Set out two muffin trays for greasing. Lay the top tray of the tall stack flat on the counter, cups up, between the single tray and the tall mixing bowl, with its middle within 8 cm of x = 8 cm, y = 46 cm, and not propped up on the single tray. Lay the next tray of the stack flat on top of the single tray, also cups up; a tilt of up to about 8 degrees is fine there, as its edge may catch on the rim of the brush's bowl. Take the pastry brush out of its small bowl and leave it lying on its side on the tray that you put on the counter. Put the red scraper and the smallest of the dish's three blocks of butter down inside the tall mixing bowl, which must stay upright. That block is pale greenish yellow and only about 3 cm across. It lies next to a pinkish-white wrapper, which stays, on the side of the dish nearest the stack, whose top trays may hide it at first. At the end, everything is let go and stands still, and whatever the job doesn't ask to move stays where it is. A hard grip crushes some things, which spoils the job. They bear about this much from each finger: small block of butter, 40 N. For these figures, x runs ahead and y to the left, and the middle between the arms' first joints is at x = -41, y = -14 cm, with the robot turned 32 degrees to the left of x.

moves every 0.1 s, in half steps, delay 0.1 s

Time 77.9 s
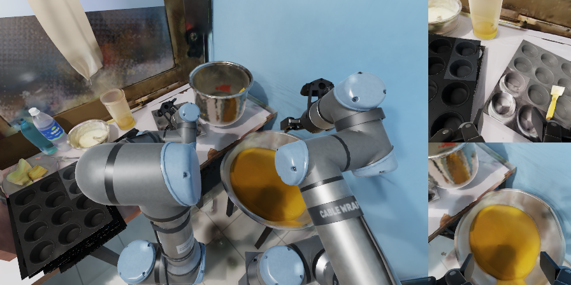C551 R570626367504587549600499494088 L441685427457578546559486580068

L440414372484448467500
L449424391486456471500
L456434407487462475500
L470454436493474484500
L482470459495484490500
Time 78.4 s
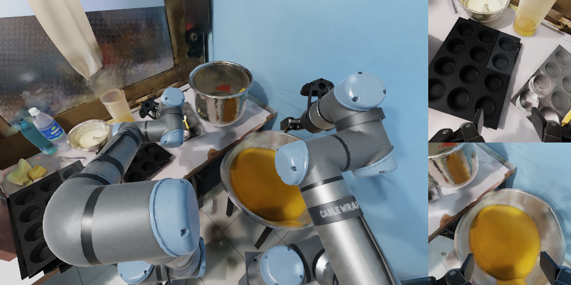C551 R570626367504587549600499494088 L432674409461587529535486592068

L491482477498490494500
L497490490
L498494496
hold
hold
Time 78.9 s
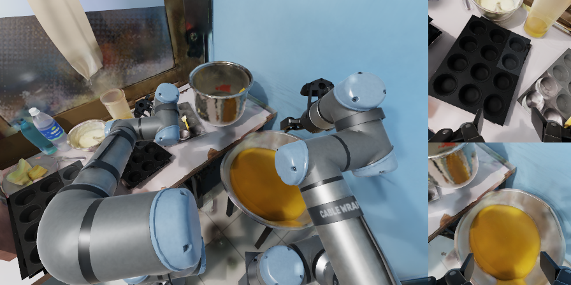C551 R570626367504587549600499494088 L431671405462589525530486594068

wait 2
L488500507500496500500
L454502525500482496500
L399506548498460492500
L327512570499434486500
L250522583499408480500
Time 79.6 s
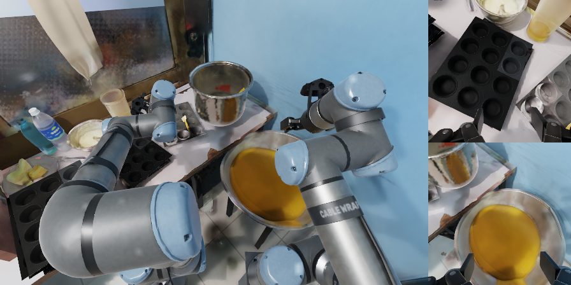C551 R570626367504587549600499494088 L425670408462590523522485596068

L283522567499420484500
L226534557499404482500
L289530537501428486500
L222544523501406484500
L283538511501426488500
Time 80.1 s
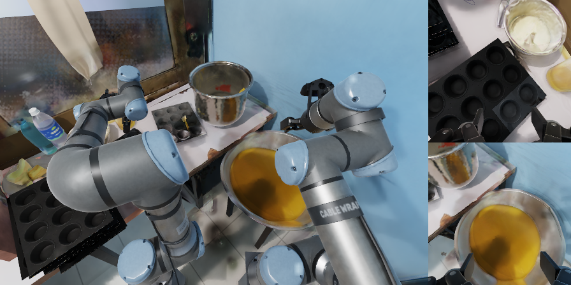C551 R570626367504587549600499494088 L391673418464593506477485596068

L206556488501402484500
L271548484501424488500
L196570451501400486500
L266558454501422488500
L201580411499400486500
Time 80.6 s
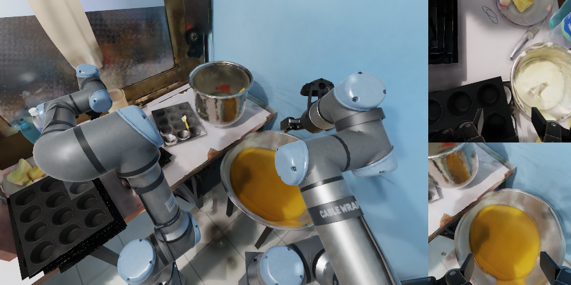C551 R570626367504587549600499494088 L352680417471595492437487576068

L270564424499424490500
L219586379499404488500
L288570399498426492500
L250588356499410490500
L315570384498432492500
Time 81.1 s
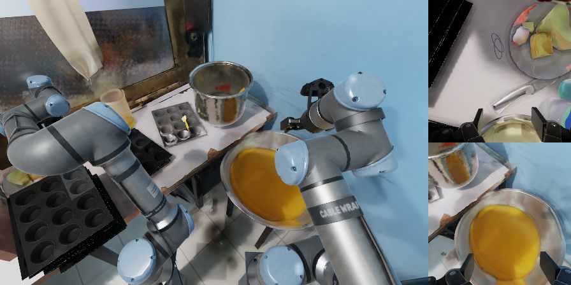C551 R570626367504587549600499494088 L313690404483597481409492541068

L291586349498420492500
L347566382498440494500
L336576360498434492500
L351574357498438492500
L374566372498446494500
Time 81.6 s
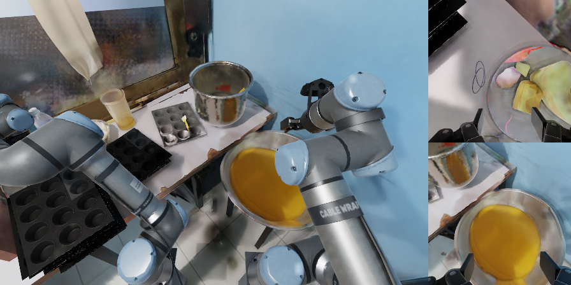C551 R570626367504587549600499494088 L288700387494597477400495508068

L412550404498462496500
L448534441498476498500
L472522468498488498500
L487514485500494498500
L494510494
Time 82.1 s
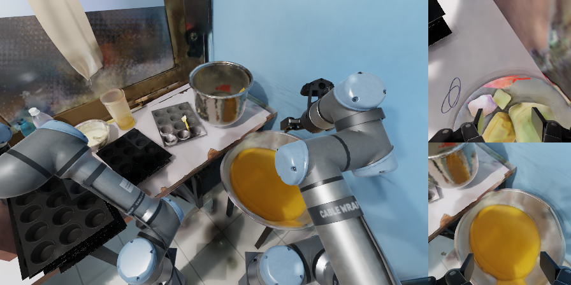C551 R570626367504587549600499494088 L272707371501597476401498485068

L498508496
L500506498
hold
hold
hold
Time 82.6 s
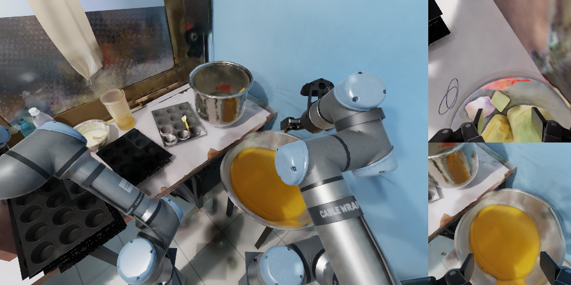C551 R570626367504587549600499494088 L272708370502597476401498484068

hold
hold
L504510496502506500474
L507520490506510500474
L507518490508510500474
L505518488510512503490
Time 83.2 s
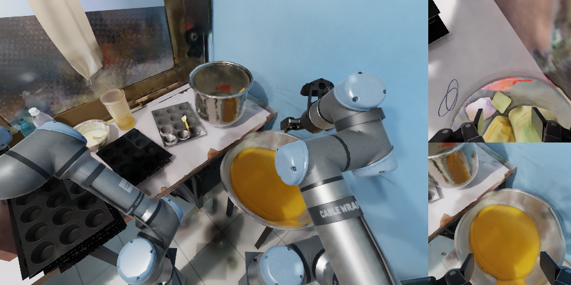C551 R570626367504587549600499494088 L272710370502597477401499486061

L505520486512514503488
L507524486512516503500
L507524484512516501500
L507522486512514501500
L505520488508510500500
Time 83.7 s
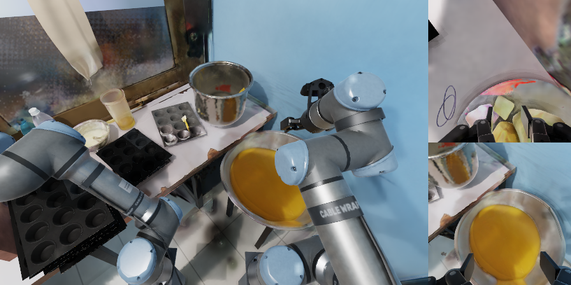C551 R570626367504587549600499494088 L273714368500598482400499494042

L503518490506508500500
L500518492504506500500
L500516494
L498514496
L498514496
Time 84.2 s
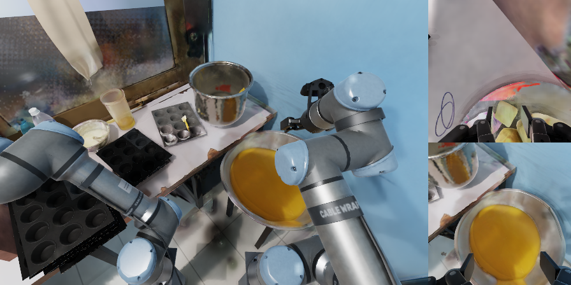C551 R570626367504587549600499494088 L274717367500599485400499498042

L498514496502502502500
L500512496
L500514498
L500512498
L498510498
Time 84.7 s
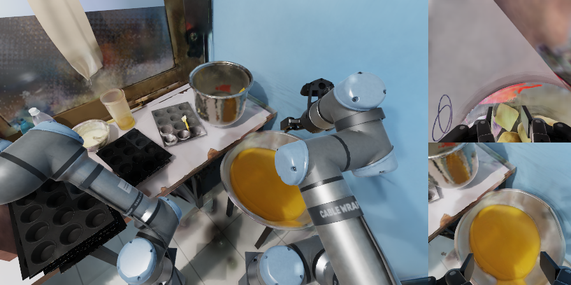C551 R570626367504587549600499494088 L274720366499599486400499499042

L498508498
L498510498
L500508498
L500508498
L500508498
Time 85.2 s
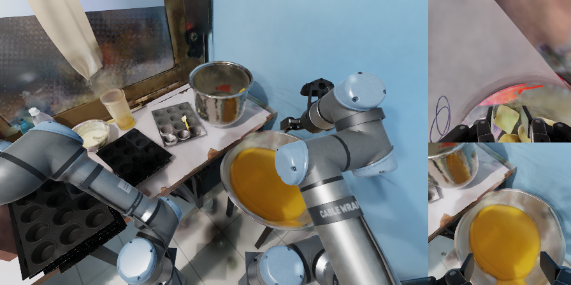C551 R570626367504587549600499494088 L274721366499599486400498499042

L500508498
L498508498
L498508500
L498508500
L498508500
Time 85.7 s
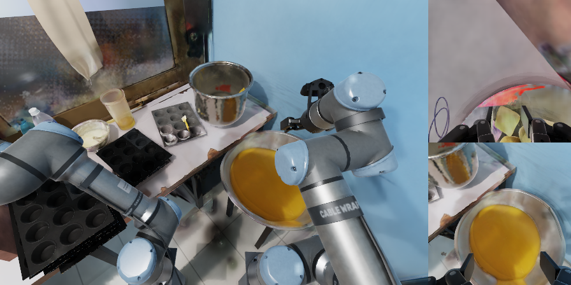C551 R570626367504587549600499494088 L274722366499599486400498499042

L500510498
L500508498
L500508498
L502506498
L502506498
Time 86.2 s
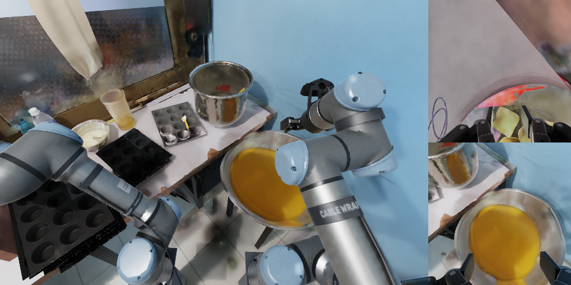C551 R570626367504587549600499494088 L274723366498599486400498499042

L502506500
L502506500
L502504500
L502504500
L502506498
L502506498
L502506498
L502506498
L502506498
L502506498
L502504498
L502504498
L502504498
L502504498
L502504500500494498500
L504504500500490500500
L504504500500490500500
L500502502500492500500
L500500502500496500488
L500500502500498500488
L500500502500498500488
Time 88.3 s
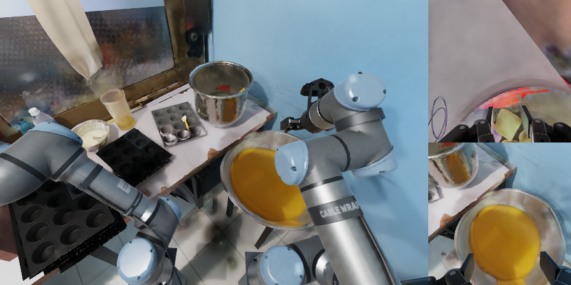C551 R570626367504587549600499494088 L274724366499599486400498495042

L500498500
hold
hold
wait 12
L500488500500500500505
L500478500500500500505
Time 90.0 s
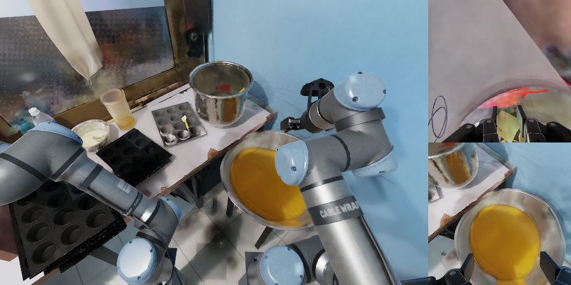C551 R570626367504587549600499494088 L274724366499599486400498494030

L506476502508506502540
L510478505514512503540
L516484505522518505540
L522492505526520506540
L520496505526520506539
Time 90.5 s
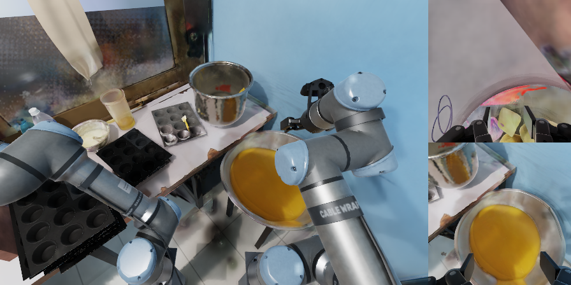C551 R570626367504587549600499494088 L275721366498600491400497498056

L520502505524518505523
L518506505522516505515
L516508505520514505514
L512508503516512503500
L508510502510508503500
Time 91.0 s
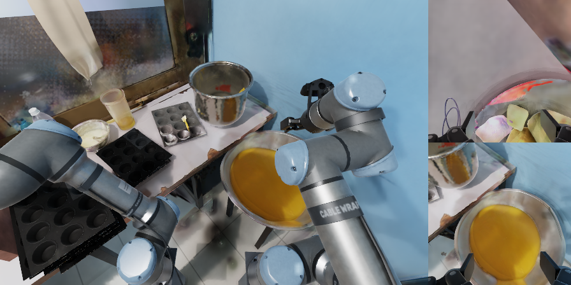C551 R570626367504587549600499494088 L278721367494600503400494507088

L506512502506504502500
L504512500
L502512500
L500512500
L500512500
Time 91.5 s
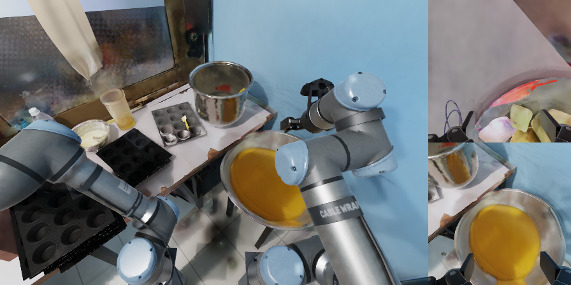C551 R570626367504587549600499494088 L279722367493600507401493509088

L500512502
L502514502
L502514500
L502514500
L502514500
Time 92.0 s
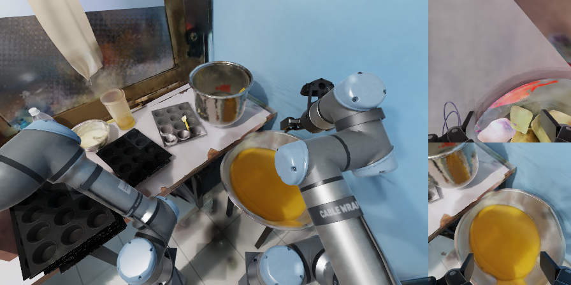C551 R570626367504587549600499494088 L279723367493600507401492509088

L502514500
L502516502
L502516502
L502516502
L502516500
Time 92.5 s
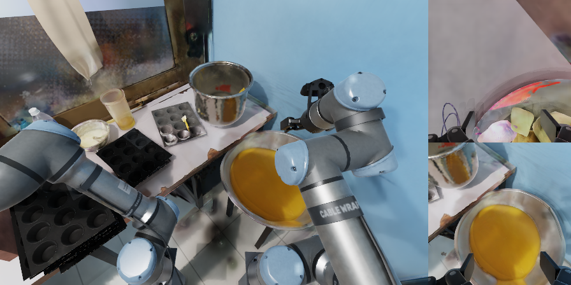C551 R570626367504587549600499494088 L279724367493600507401492509088

L502514500
L502510500
L502508500
L502508502
L502506502
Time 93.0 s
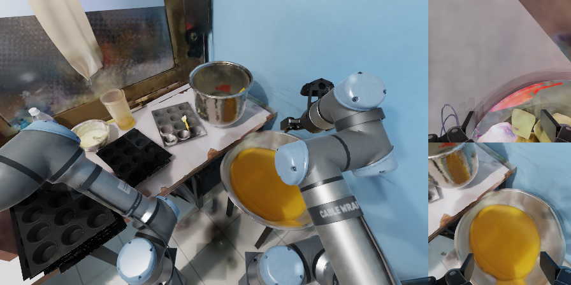C551 R570626367504587549600499494088 L279725367493600507401492509088

L500506502
hold
hold
hold
hold
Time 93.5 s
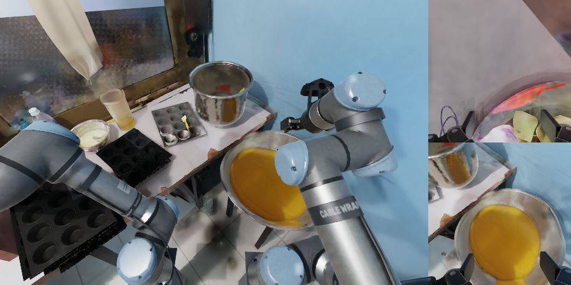C551 R570626367504587549600499494088 L279726367493600507401493509088

L498496500
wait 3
L500500500
L502502500
L502504500
L502506500
L504506500
L504508498
L506508498
L506510500
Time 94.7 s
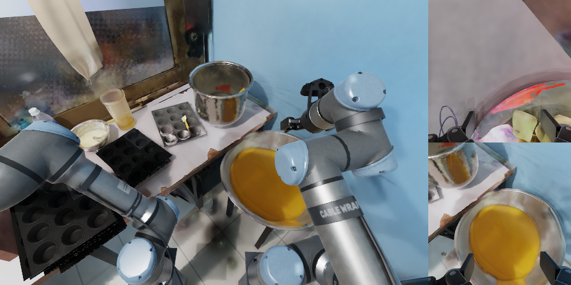C551 R570626367504587549600499494088 L279727367493600507401492509088

L506508500
L506508500
L508506500
L508506498
L508504498
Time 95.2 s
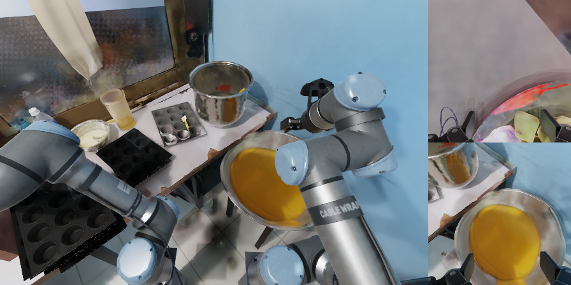C551 R570626367504587549600499494088 L279727367493600507401492509088

L508502496
L508500496
L508500496
L506500494
L506500494
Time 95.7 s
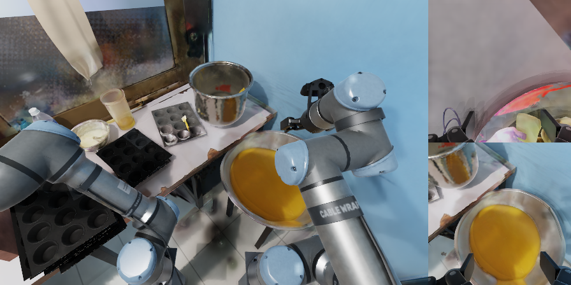C551 R570626367504587549600499494088 L280728367493600507401493509088

L506500494
L506500492
L506500492
L506500492
L506500492
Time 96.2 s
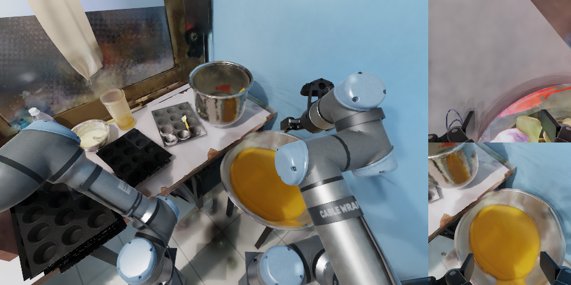C551 R570626367504587549600499494088 L281728366493600507401493509088

L506500492
L506500492
L506500492
L506500494
L506498494
